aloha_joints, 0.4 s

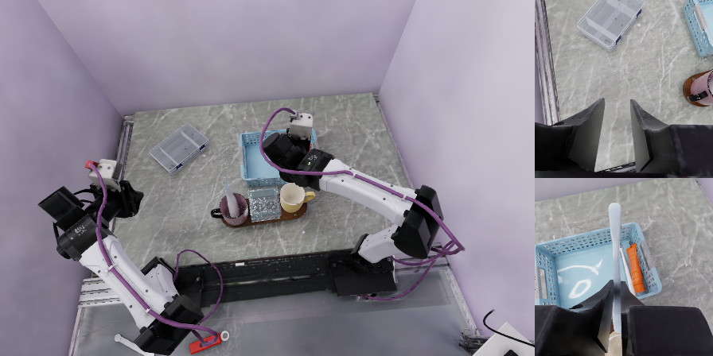R joints 49 83 71 -34 57 39, 326 -127 252, 88 -27 -39, -28 -96 3, 9. L joints 43 44 55 -57 47 35, 207 347 261, 85 -21 -48, -23 -97 2, 34. Camera -148 -1 940, 47 -3 -88, -10 -100 -2
[0.745, 0.762, 0.968, -0.996, 0.813, 0.613, 0.38, 0.859, 1.452, 1.238, -0.600, 0.998, 0.682, 0.10]

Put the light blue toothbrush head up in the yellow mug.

[0.745, 0.762, 0.968, -0.996, 0.813, 0.613, 0.39, 1.009, 1.320, 1.063, -0.439, 1.195, 0.673, 0.00]
